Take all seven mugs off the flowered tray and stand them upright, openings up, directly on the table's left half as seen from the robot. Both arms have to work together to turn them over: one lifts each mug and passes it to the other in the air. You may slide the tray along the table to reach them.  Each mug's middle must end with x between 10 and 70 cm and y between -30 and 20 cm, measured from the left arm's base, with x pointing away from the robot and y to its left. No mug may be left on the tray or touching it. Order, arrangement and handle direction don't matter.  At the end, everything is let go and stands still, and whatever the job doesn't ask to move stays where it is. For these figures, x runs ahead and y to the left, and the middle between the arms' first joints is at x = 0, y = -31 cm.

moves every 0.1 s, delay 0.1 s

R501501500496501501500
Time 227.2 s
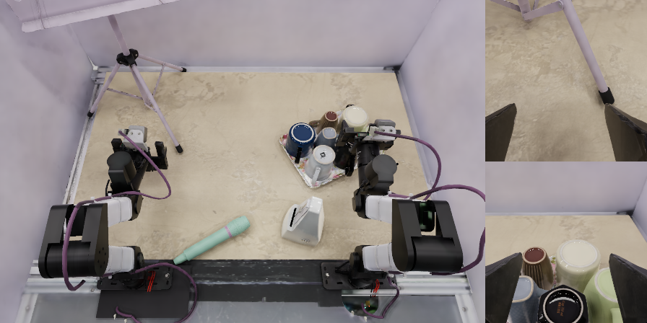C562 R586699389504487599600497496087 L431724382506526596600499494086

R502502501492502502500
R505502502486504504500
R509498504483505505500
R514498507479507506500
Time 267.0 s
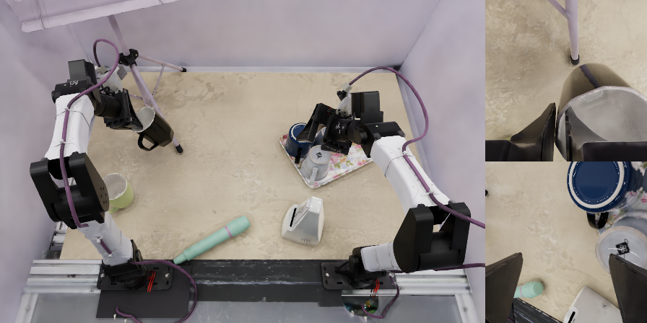C562 R551707376457573553587550501086 L423708389532584544594465500007

R526512492500501476500 L459514482491501514494
R525511493501500476500 L461514483492501514494
R525509493501500477500 L465514483492501513494
R521506494500500481500 L476511483492501508494
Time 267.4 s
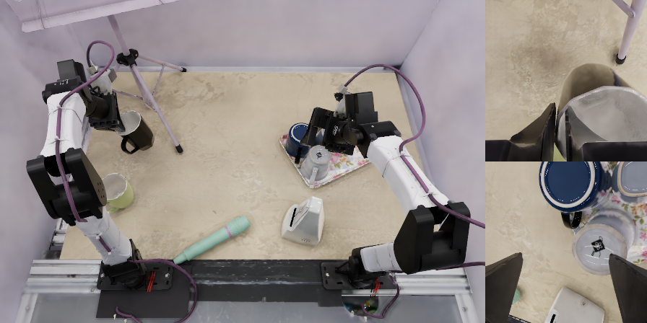C562 R555710376471579555594534501086 L410712389516589542598482500007

R520506493500501482500 L480512485493501508494
R518505493499501483500 L484512487494500507494
R517505493499500483500 L485512488495500507494
R516504493499500485500 L487513488495500505494
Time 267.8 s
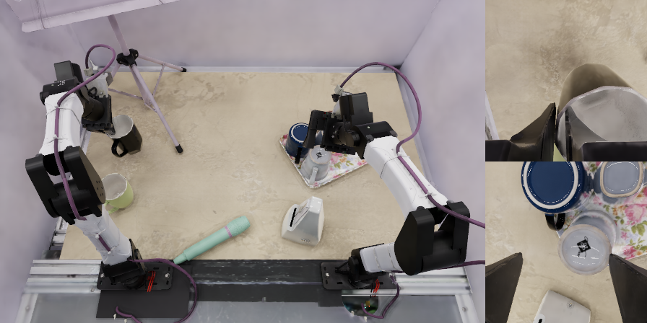C562 R557711376481581556597523500086 L403714389506591541600494499007

R516504493499500486500 L490515486494500504494
R515503494499500488500 L493517484493499502494
R515503493498500488500 L494519482493499501494
R514503493498500488500 L495519482493499501494
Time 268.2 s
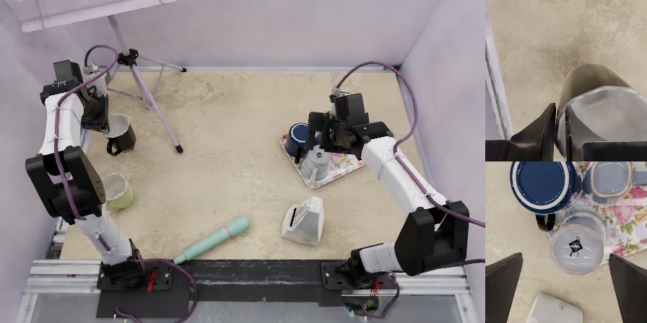C562 R559711376487581557599515500086 L399714390499591542600502499007

R514504492498500488500 L495519482493499501494
R512503493498500489500 L496516483493499501494
R512503493497500491500 L499514483494499499494
R512503493497500492500 L501513483494500498494
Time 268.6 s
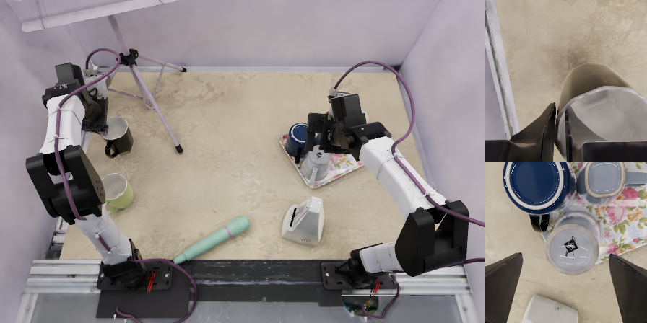C562 R559712376492581558599510500086 L397716390494591542600507500007

R511503493497500493500 L503513483493500497494
R510503494497499494500 L504511482493500496494
R509502494497499495500 L504510483494499496494
R506501496498499497500 L504510483494499496494
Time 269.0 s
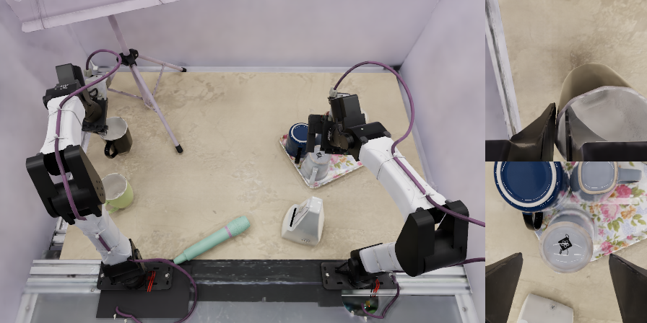C562 R561712375495583556600506500086 L397717389494591541600507499007

R504500498 L505508485494500496494
R503500499 L505502490496500497494
L505499495498500497494
L504498498
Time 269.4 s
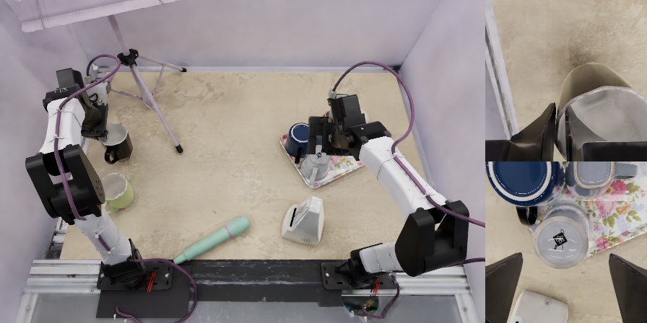C562 R562712374496583555600504501086 L397720385495593536600505500007

L503498500
L502497501
L501497502
L500497502
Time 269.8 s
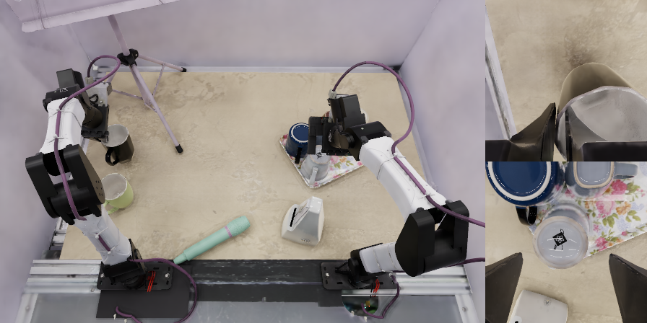C562 R562712374496584555600504501086 L398720385497593535600503499007

L499497502
L499497502
L499497502
L499497502
L499497502
L499497502
L499497502
L499497502
L499498501
hold
